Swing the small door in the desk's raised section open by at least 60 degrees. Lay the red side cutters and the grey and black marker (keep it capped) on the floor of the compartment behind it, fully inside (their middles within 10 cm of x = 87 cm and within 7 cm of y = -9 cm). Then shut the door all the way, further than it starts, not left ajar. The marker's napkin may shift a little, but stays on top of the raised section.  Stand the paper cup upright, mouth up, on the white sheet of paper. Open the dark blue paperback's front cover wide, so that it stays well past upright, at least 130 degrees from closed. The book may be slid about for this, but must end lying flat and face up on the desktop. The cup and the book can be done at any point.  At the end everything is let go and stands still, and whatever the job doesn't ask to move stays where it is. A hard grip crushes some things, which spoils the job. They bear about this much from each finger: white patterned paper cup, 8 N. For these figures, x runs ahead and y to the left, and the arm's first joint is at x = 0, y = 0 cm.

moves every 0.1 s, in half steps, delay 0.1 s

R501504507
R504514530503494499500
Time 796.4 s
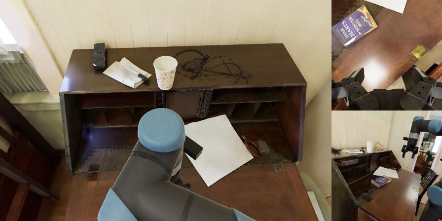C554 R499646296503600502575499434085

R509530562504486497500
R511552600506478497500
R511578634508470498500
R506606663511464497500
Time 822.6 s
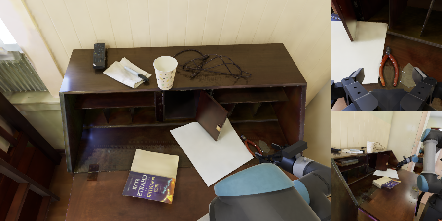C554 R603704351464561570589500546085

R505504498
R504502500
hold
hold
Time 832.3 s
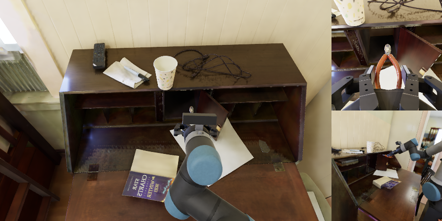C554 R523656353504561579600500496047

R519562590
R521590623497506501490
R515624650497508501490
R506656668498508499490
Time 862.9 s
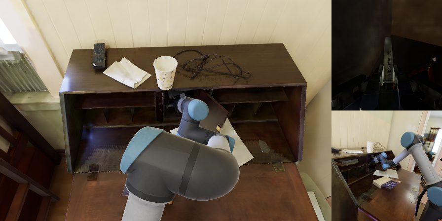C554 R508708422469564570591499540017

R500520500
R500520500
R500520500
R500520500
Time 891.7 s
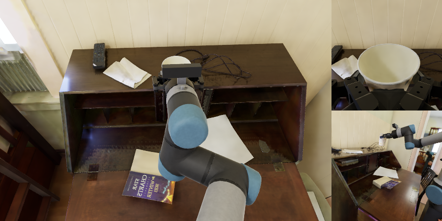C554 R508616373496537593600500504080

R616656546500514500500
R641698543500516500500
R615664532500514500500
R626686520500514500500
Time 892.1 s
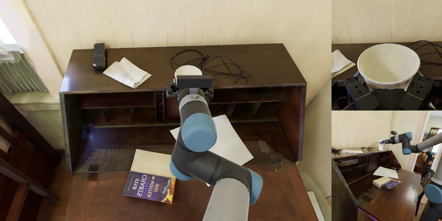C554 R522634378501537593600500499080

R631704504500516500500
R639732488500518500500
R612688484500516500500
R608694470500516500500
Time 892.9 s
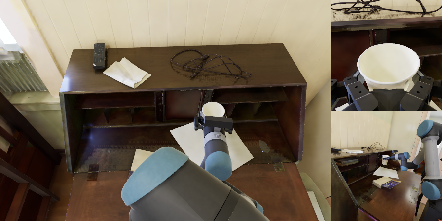C554 R549680374513537592599500486080

R548618451500512500500
R528578465500508500500
R516546479
R508526490
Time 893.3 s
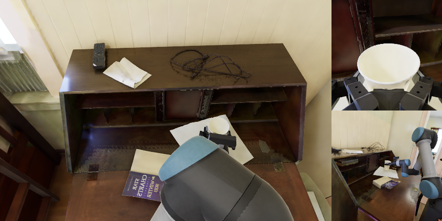C554 R554693368518537591598500481080

R505514496
R501508498
R501504498
R500502500
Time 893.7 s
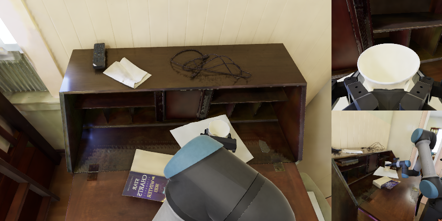C554 R554695368518537591598500481080

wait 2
R500506500
R499514502
R499520502
R499522502
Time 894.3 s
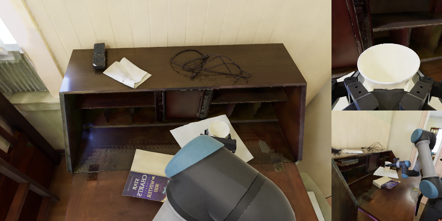C554 R554696367518538591598500480080

R501522503
R501518503
R501516503
R501514503
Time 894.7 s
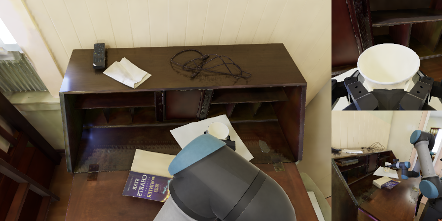C554 R554699367518538591598500480080

R501514503
R501512503
R501510503
R500508500
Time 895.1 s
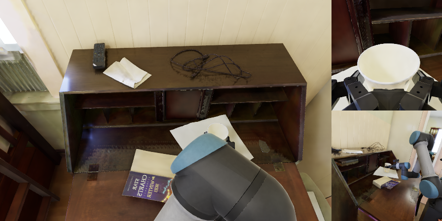C554 R554701367518538591598500480080

R500508500
R500506500
R500506500
R500506500
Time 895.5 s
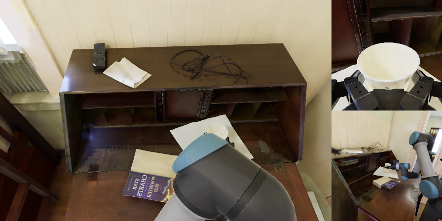C554 R554702367518538591598500480080

R500506500
R501506498
R501506498
R501506498
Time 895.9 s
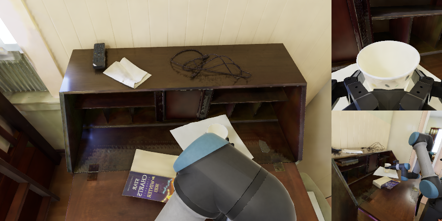C554 R554703367518538591598500480080

R499506497
R499506497
R499506497
R498506499
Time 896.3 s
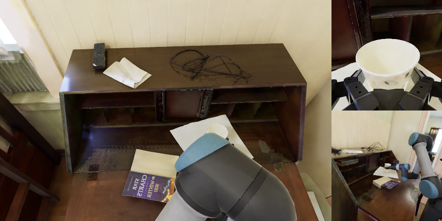C554 R554704367518538591598500480080

R498504499500498500505
R500502500500498500505
R500500500500498500505
R500500500500500500505
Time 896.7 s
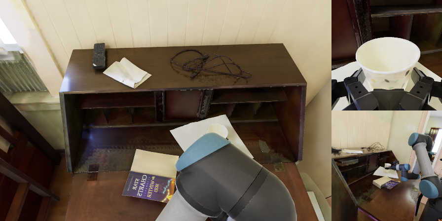C554 R554704367518538591598500481084

hold
hold
hold
hold
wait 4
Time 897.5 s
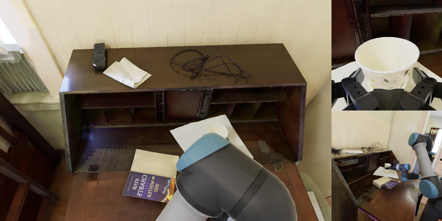C554 R554704366518538591598500480085

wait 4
R499494490
R495490479
R494484469
R494480460
R496482466
R492462441
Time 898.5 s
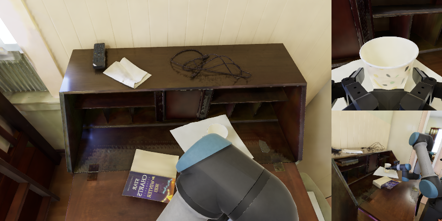C554 R553703363518538591598500481085

R486442417
R483422395
R480408379
R481414389
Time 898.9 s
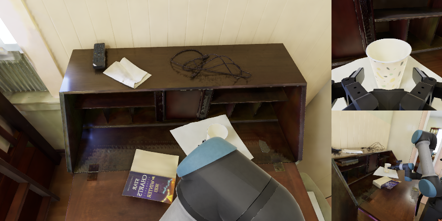C554 R551695351518538591598500481085

R483422402
R489446430
R493464455
R496480475
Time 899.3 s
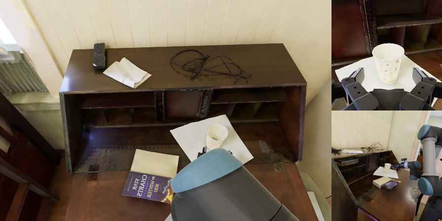C554 R549688342518538591598500481085

R501490487
R501494494
R502496496
R502496496
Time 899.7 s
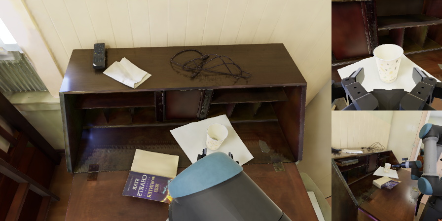C554 R549687341518538591598500481085

R503498499
hold
hold
hold
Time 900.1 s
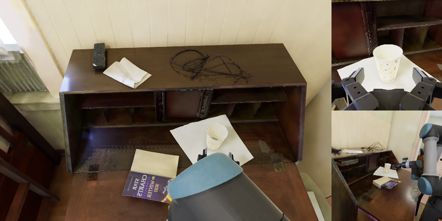C554 R549687341518538591598500480085

hold
hold
hold
hold
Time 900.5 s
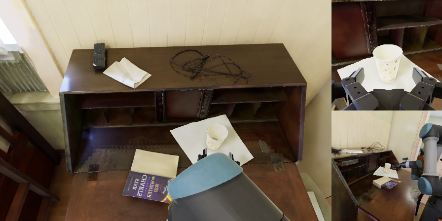C554 R549687341518538591598500480085

hold
hold
hold
hold
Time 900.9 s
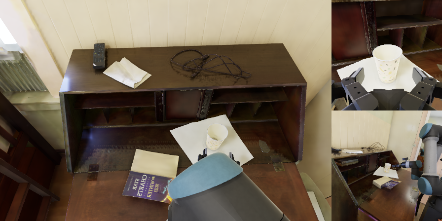C554 R550687341518538591598500480085

hold
hold
hold
hold
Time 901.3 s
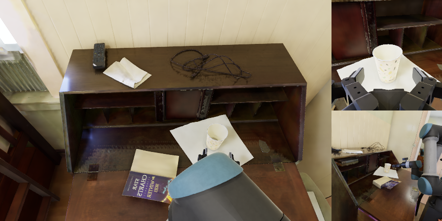C554 R550687341518538591598500480085

done
